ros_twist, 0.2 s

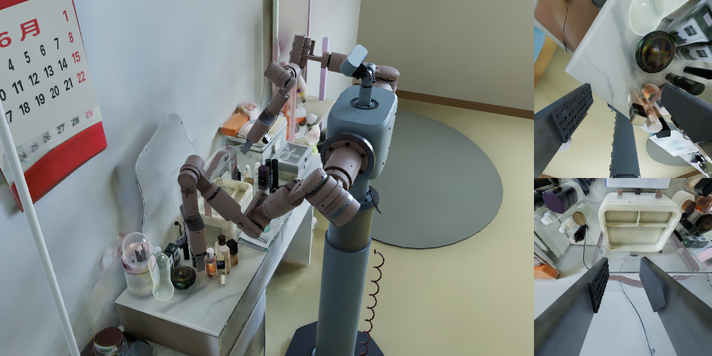R 426 -19 366, 51 3 -86, -5 100 0, 36. L 418 411 175, 0 -2 -100, 69 -72 1, 82. Camera -254 1454 1335, 31 -77 -56, -93 -37 0

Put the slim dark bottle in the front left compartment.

right_twist: {linear: {x: 0.004, y: 0.002, z: 0.002}, angular: {x: 0.02, y: -0.02, z: 0.01}}
right_gripper: {position: 0.036}
left_twist: {linear: {x: 0.000, y: 0.000, z: 0.000}, angular: {x: 0.00, y: 0.00, z: 0.00}}
left_gripper: {position: 0.081}
